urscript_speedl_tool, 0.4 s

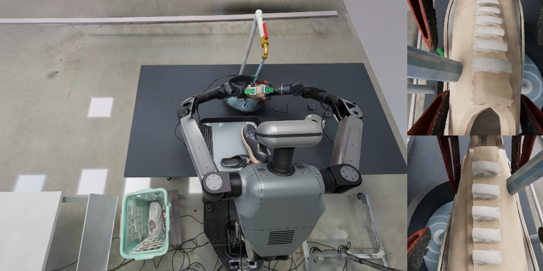R 337 959 660, -80 53 28, -1 -48 88, 90. L 269 962 664, 58 68 44, -1 54 -84, 54. Camera 1166, 0 93 36, 100 0 0

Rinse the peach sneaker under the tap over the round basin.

speedl(in_tool([0.000, 0.000, 0.016, 0.00, 0.00, 0.00]), a=5) # right
rq_move(1) # right
speedl(in_tool([0.000, 0.000, 0.000, 0.00, 0.00, 0.00]), a=5) # left
rq_move(213) # left
